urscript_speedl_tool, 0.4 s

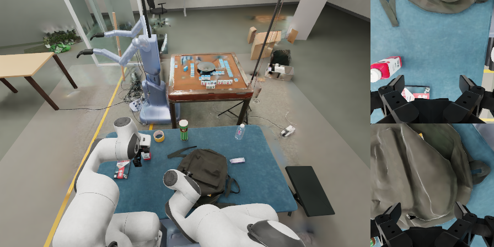R -23 982 341, 19 95 25, -57 31 -76, 85. L -280 813 432, -1 100 1, 6 1 -100, 85. Camera 1134, -2 76 65, 100 3 0

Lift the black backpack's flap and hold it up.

speedl(in_tool([0.004, 0.041, 0.035, 0.00, 0.00, 0.00]), a=5) # right
rq_move(0) # right
speedl(in_tool([0.000, 0.000, 0.000, 0.00, 0.00, 0.00]), a=5) # left
rq_move(0) # left
